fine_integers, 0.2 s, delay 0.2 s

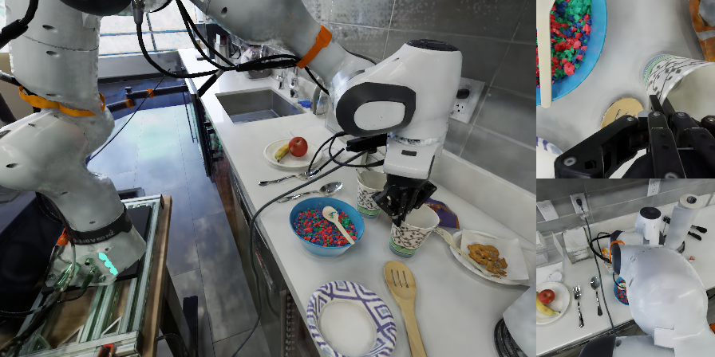R 648 -193 108, 13 0 -99, 99 -1 13, 5. Camera 292 -538 506, 17 81 -56, 97 -22 -3
64833,-19306,10767,21636,21512,1371,480

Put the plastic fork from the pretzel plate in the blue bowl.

64838,-19325,10771,21575,21544,1321,225
